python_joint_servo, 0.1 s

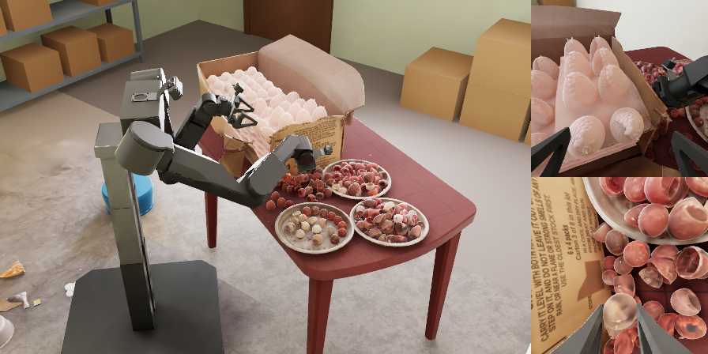R joints -57 -5 61 -58 -78 -41 56, 547 140 84, 19 49 -85, 13 -87 -47, 31. L joints 6 -8 6 142 9 2 -80, 360 240 264, 93 1 -37, 0 -100 -1, 99. Camera 172 -1542 1217, 11 82 -56, 99 -13 0
right.servo_j([-0.999, -0.091, 1.064, -1.007, -1.366, -0.711, 0.981])
right.gripper.move(0.031)
left.servo_j([0.100, -0.136, 0.101, 2.484, 0.159, 0.037, -1.398])
left.gripper.move(0.099)

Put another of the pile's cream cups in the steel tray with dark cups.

right.servo_j([-1.004, -0.082, 1.059, -1.008, -1.369, -0.714, 0.985])
right.gripper.move(0.026)
